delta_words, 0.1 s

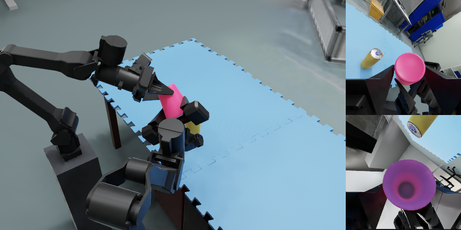R 1 558 684, 4 -9 100, -79 61 9, 66. L -20 538 706, 93 35 -11, 20 -74 -64, 57. Camera 794, 0 66 76, 100 1 0

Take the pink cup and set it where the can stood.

R right 0 tipaway 0 close 4 L right 0 tipaway 0 close 7
